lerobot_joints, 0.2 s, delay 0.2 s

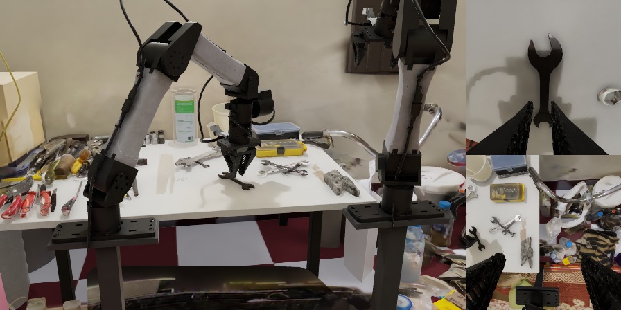R joints -15 78 98 -85 -7 -12, 272 -356 310, 44 2 -90, -2 -100 -3, 94. L joints -51 124 93 -59 -4 -79, 267 2 32, 6 5 -100, 46 -89 -2, 25. Camera -845 166 456, 94 -13 -32, -14 -99 0
{"right_j1.pos": -14.5, "right_j2.pos": 77.6, "right_j3.pos": 97.9, "right_j4.pos": -85.3, "right_j5.pos": -7.1, "right_j6.pos": -11.6, "right_grip.pos": 100, "left_j1.pos": -50.9, "left_j2.pos": 123.7, "left_j3.pos": 92.8, "left_j4.pos": -58.9, "left_j5.pos": -4.4, "left_j6.pos": -78.6, "left_grip.pos": 26}

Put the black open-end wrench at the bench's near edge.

{"right_j1.pos": -14.5, "right_j2.pos": 77.6, "right_j3.pos": 97.9, "right_j4.pos": -85.3, "right_j5.pos": -7.1, "right_j6.pos": -11.6, "right_grip.pos": 100, "left_j1.pos": -50.3, "left_j2.pos": 126.9, "left_j3.pos": 95.0, "left_j4.pos": -59.1, "left_j5.pos": -4.0, "left_j6.pos": -79.2, "left_grip.pos": 27}
